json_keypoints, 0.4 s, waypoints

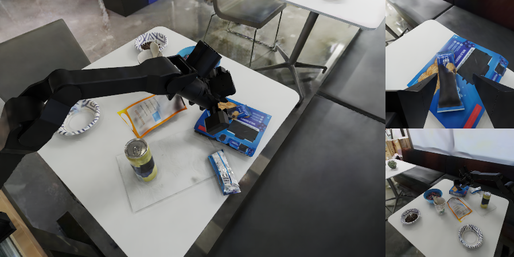R 603 -229 99, 57 -42 -71, -68 -73 -12, 56. Camera 234 -407 566, 44 37 -82, 64 -77 0
{"arm": {"points": [534.7, -179.2, 183.8, 629.2, -201.2, 103.5, 577.6, -256.8, 94.3]}}

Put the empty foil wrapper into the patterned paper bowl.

{"arm": {"points": [487.7, -219.9, 186.3, 574.4, -260.1, 102.7, 498.3, -279.0, 74.4]}}
